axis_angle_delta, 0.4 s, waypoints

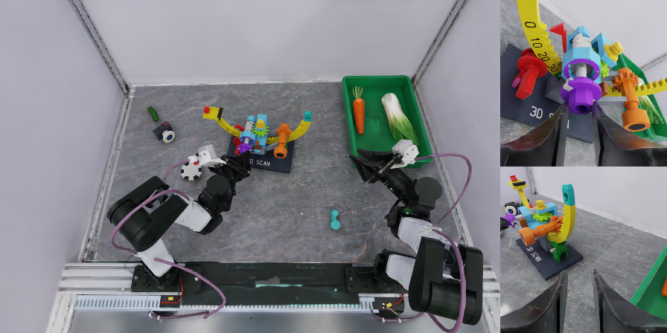R 295 -234 202, 75 64 15, 65 -76 0, 24. L 343 85 128, 99 -17 -2, -11 -70 70, 24. Camera -149 24 948, 48 4 -88, 1 -100 -4

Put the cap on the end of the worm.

right position: 0.0 0.0 0.0; rotation: 0.06 0.68 0.73 0.1; gripper: 2.4
left position: 1.1 -0.2 0.0; rotation: 0.47 -0.60 -0.65 0.2; gripper: 0.7
